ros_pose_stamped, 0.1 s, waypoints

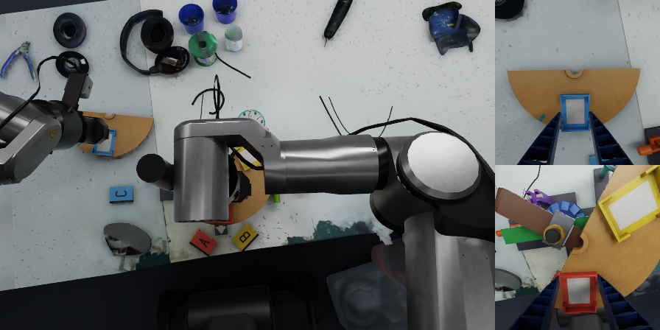R 303 -10 162, -1 0 -100, -12 -99 0, 50. L 488 271 76, 24 -3 -97, -20 -98 -2, 37. Camera 241 -57 859, 17 -2 -99, -11 -99 0
right_pose: {position: {x: 0.3027, y: -0.0097, z: 0.1620}, orientation: {x: 0.998, y: -0.058, z: -0.004, w: 0.001}}
right_gripper: {position: 0.0499}
left_pose: {position: {x: 0.4878, y: 0.2711, z: 0.0755}, orientation: {x: 0.987, y: -0.103, z: 0.121, w: 0.002}}
left_gripper: {position: 0.0368}

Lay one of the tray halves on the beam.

right_pose: {position: {x: 0.3071, y: -0.0037, z: 0.1625}, orientation: {x: 0.998, y: -0.064, z: -0.003, w: -0.002}}
right_gripper: {position: 0.0372}
left_pose: {position: {x: 0.4876, y: 0.2712, z: 0.0752}, orientation: {x: 0.987, y: -0.106, z: 0.119, w: 0.003}}
left_gripper: {position: 0.0363}
